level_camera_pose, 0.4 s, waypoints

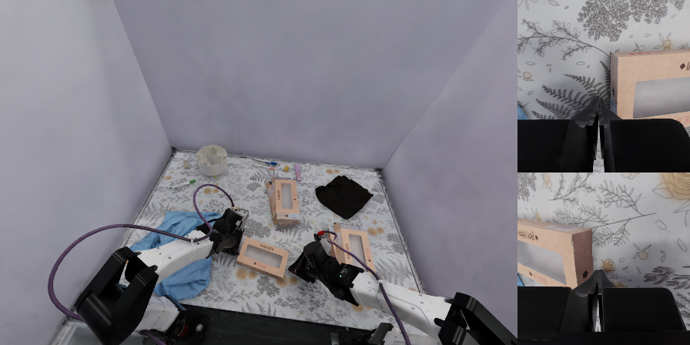R 147 781 234, -33 79 53, 81 52 -28, 0. L -59 782 300, 29 88 37, 92 -15 -35, 0. Camera 805, 2 75 66, 100 -3 0
R537695309467579553581552472000 L485696325529588537592485465000

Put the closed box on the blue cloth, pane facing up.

R536695309468578554581552472000 L486694327530586541593483467000
